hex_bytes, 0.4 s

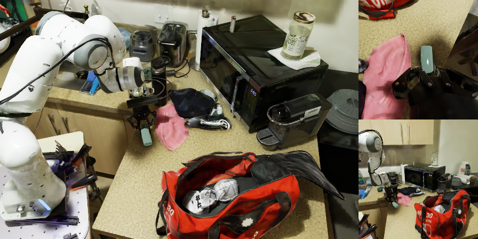R -157 1041 880, 16 83 -53, -96 0 -28, 40. Camera 1059, 0 73 68, 100 0 0

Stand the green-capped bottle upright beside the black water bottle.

87C7E8611804478842FF4
